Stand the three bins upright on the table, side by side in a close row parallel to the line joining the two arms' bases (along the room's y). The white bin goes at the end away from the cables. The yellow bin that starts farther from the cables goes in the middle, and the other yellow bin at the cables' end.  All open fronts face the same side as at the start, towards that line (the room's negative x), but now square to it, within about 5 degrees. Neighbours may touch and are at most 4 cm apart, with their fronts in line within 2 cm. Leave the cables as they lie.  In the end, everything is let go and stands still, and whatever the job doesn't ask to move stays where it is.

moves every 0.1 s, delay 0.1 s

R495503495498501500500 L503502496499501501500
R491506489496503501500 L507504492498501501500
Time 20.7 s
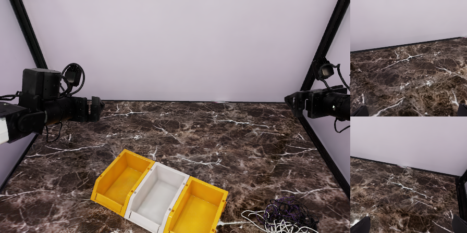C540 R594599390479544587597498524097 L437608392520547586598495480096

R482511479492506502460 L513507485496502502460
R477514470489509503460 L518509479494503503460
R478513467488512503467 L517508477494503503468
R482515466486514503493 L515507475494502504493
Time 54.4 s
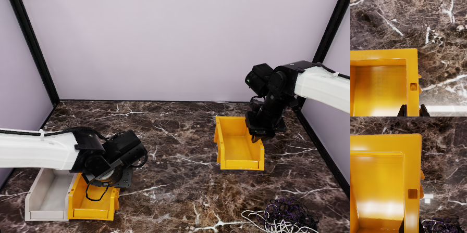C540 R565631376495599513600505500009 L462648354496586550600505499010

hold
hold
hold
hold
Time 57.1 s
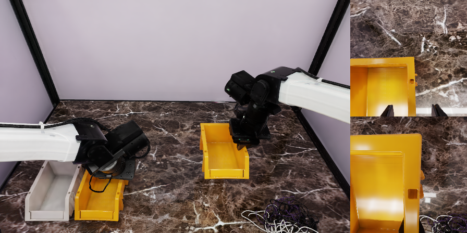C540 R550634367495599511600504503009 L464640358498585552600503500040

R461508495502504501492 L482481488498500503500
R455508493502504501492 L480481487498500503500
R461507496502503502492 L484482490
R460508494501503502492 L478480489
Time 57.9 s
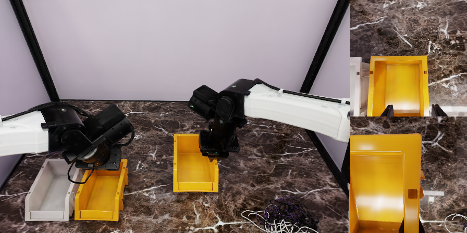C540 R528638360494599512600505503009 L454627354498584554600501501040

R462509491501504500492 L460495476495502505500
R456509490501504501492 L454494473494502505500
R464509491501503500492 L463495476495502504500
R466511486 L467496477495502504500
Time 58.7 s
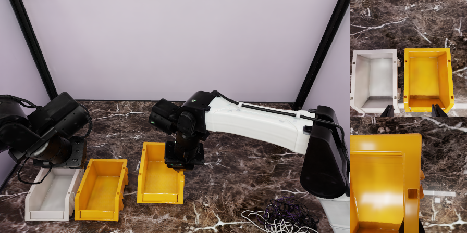C540 R505642354491599513600509502009 L437618347498584554600502502040

R475528487499503497492 L486508485495503504500
R483536492500503497492 L491512488494502504500
R493540496500503497492 L493512490495502503500
R495541500501503499492 L494511491495502503500
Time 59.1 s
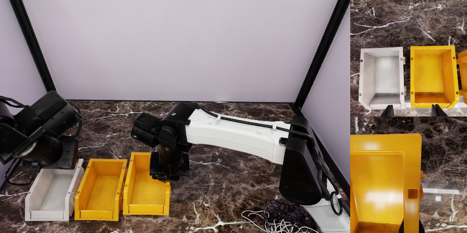C540 R499649350493599512600507501009 L436617346497584554600503501040

R496537501 L494511491495501503500
R495531501 L494510491496501503500
R494523502 L495509492496501502500
R494519501 L496506494
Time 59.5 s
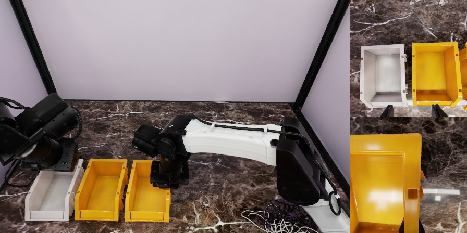C540 R499656350494599512600506501009 L434620344496586551600505500040

R496514501501501499532 L499501497
R498511499501501499532
R499508498500501498527
R500506498
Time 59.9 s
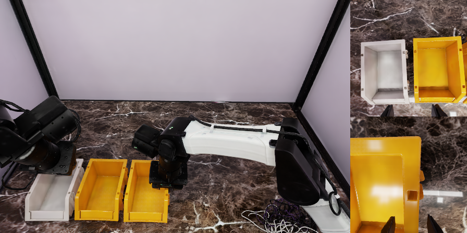C540 R498657351492599513600508500040 L434620343496587550600505499040

R500492498
R500478498
R500464498
R503460496500501497500
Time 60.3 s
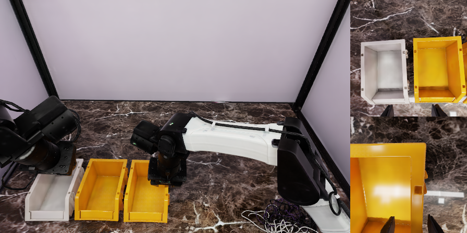C540 R496649352489598514599511501040 L434620343496587550600505499040

R508467494498501495500
R517476489498501493500
R523483484497501492500
R530492480497501491500
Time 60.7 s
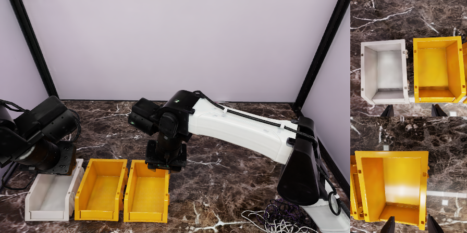C540 R496638352488598515599512501040 L434620343496587550600505499040

R530489480498501493500
R527484481499501496500
R520481485
R516486488
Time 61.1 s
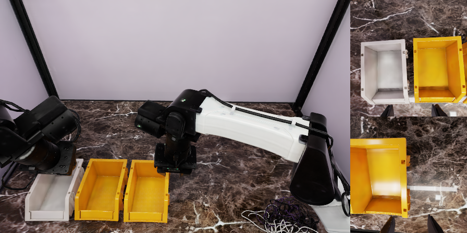C540 R504634347492599513600508500040 L434620343496587550600505499040

R514492489
R512496489
R511496490
R510494490
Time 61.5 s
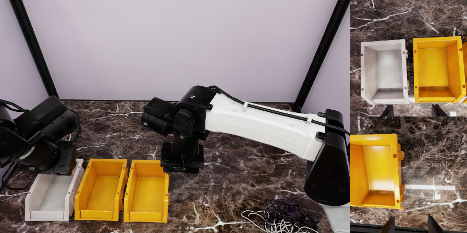C540 R507633345493599512600507500040 L434620343496587550600505499040

R510493491
R508494492
R507495493
R505497494
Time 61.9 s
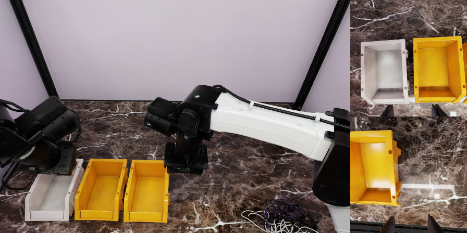C540 R509631344493599512600507500040 L434620343496587550600505499040

R504498495
R503499495
R503498495
R503498495
R503498495
R503498496
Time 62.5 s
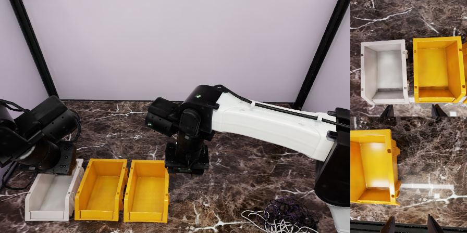C540 R509631343494599512600506500040 L434620343496587550600505499040

R503498498
R502499500
R502501500
hold
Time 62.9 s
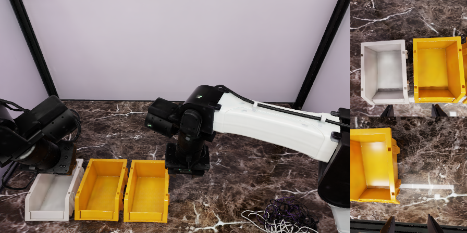C540 R509630343494599513600507499040 L434620343496587550600505499040

hold
hold
hold
hold
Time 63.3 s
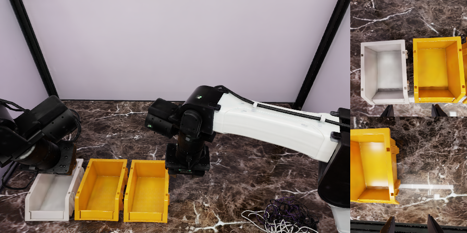C540 R510631343494599513600506499040 L434620343496587550600505499040

hold
hold
hold
hold
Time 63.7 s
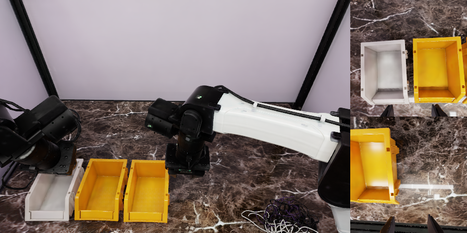C540 R510631343494599513600506499040 L434620343496587550600505499040

hold
hold
hold
hold
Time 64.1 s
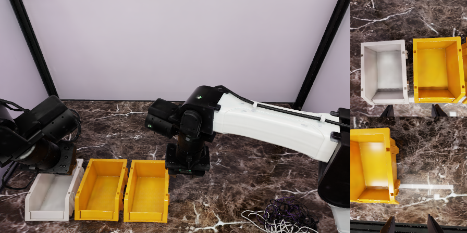C540 R510631343494599513600506499040 L434620343496587550600505499040

hold
hold
hold
hold
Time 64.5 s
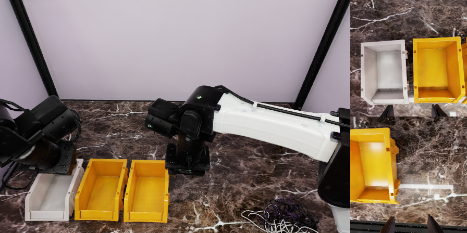C540 R510631343494599513600506499040 L434620343496587550600505499040

done
